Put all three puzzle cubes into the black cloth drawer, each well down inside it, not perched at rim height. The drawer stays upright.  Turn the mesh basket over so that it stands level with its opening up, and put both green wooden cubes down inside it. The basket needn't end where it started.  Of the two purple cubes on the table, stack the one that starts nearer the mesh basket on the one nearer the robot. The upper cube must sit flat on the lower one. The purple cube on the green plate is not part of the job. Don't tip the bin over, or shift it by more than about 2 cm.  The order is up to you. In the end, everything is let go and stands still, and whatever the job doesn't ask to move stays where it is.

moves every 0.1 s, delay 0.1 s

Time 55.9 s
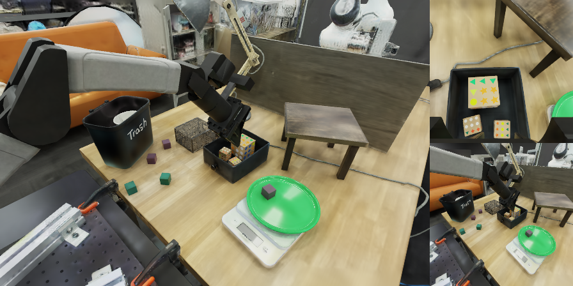C536 R511591382555575537564490424041

R459468516507470500500
R457472516507469500500
R454476516507468500500
R454477517508468499500
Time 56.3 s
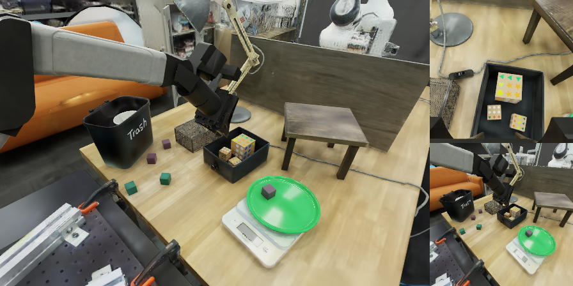C536 R501588385542574553581496442041

R453480516508469499510
R453483516508469499510
R454488515509469499506
R454491515509469499500
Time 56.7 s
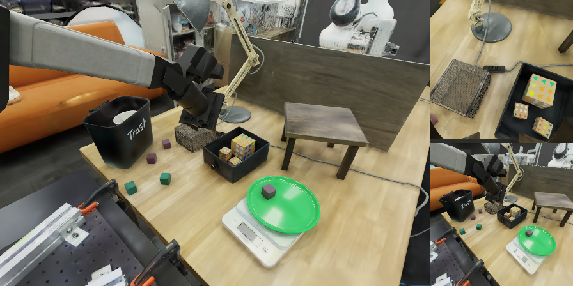C536 R488589389522570568595502468052

R455498513509469500500
R455502512509469500500
R456506512509469500500
R457511511509469501500
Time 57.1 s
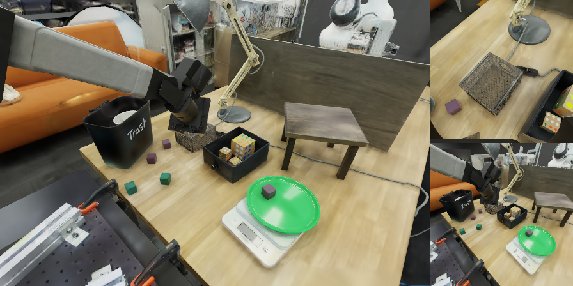C536 R479593391504566575599505490052

R458512512509469501500
R459516512509469501500
R460523511508469501500
R462524510508471501500
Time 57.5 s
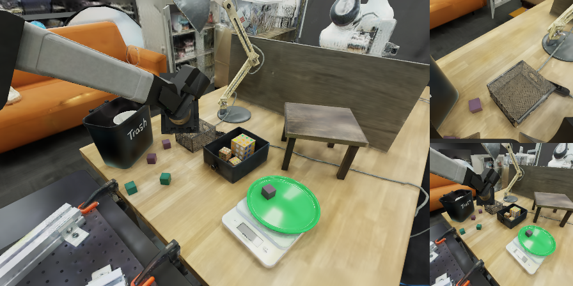C536 R469598394480559578598507520052

R473514510508478500500
R481505513508483498500
R486500515507488498500
R488501515506490498500
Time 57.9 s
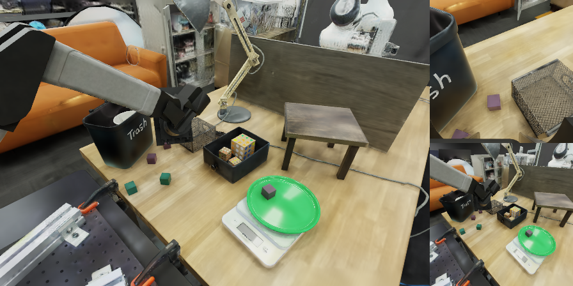C536 R464602396469556577594506534052

R487504513505492499500
R489505511504493499500
R490504510503493499500
R491503510503494499500
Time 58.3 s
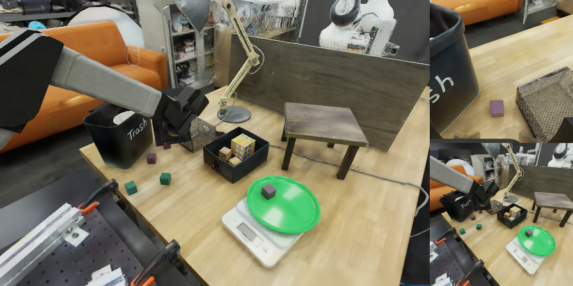C536 R462605398466555576593506538052

R491503510504494499500
R491502509503494500500
R493500507503495499500
R494498506503496499500
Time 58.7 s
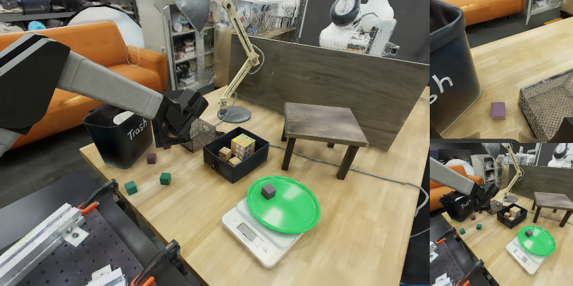C536 R461606399464554576592506539052

R494497505503496499500
R494497505503496499500
R494497505503496499500
R495497504502497500500
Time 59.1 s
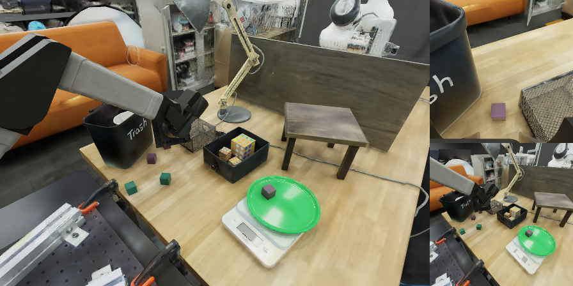C536 R460606400463553576591505541052

R496498503
R499498502
hold
hold
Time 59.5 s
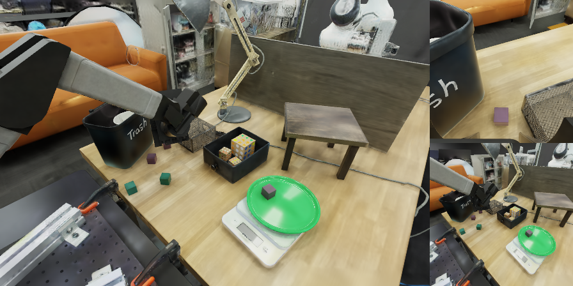C536 R459605400462552576590504543052

hold
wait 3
R498510506499502500500
R497517511498503500500
R495517510497503500500
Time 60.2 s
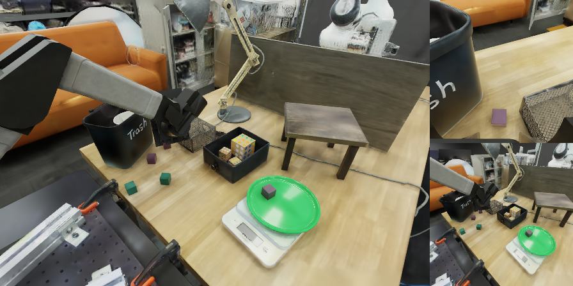C536 R459607403462552577590502543052

R494518509496504501500
R498513509498504500500
R499511508499504500500
R499511506498504500500
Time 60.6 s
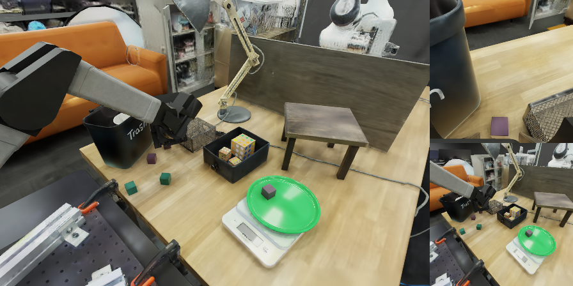C536 R457611406463552577590502543052

R498511505498503500500
R498510504498503500500
R499509504
R499508503499502500500
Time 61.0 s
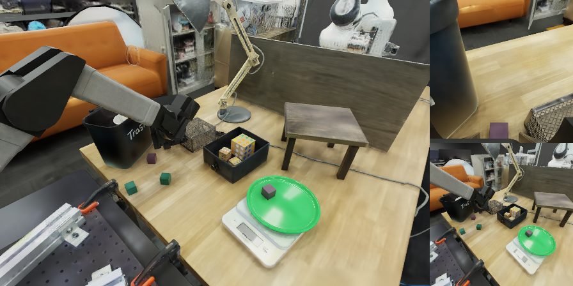C536 R456613408463552577591502542052

R499506503
R499505503500501500500
R499504502
R500503501
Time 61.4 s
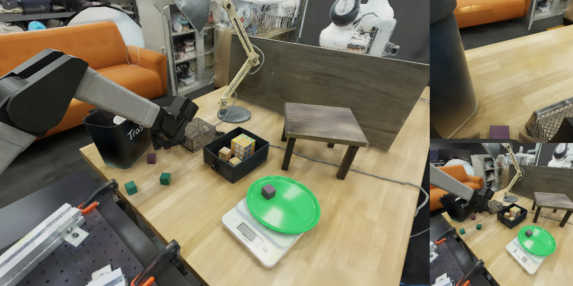C536 R455615409463551577590501543052

hold
hold
hold
R500501500499502500460
R500502500499502500460
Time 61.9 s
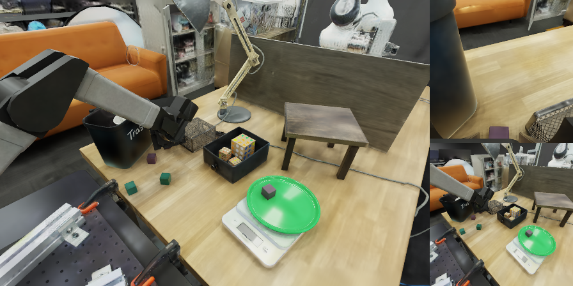C536 R455615410463551578591500542029

R500502499499501501463
R500503498498501501479
R499503498499500500479
R500502498499500500479
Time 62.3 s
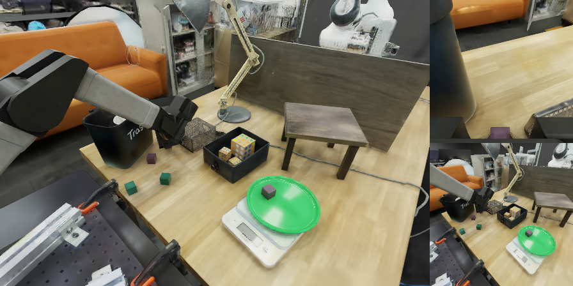C536 R455615410464551578591501542022

R500483498500500499490
R500464499502500498490
R503451492504497497490
R508438489507494495490
R508435486509490494490
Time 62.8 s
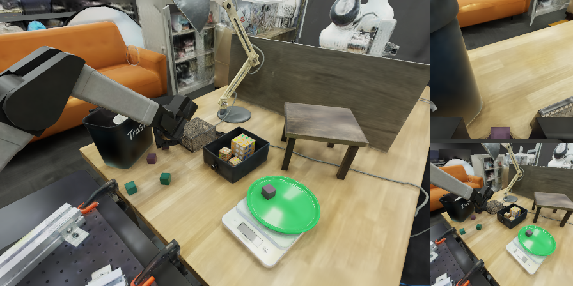C536 R452611405459555573590508544022

R507437486511487493490
R508444486513485492490
R507448485514484491490
R504459486514484491490
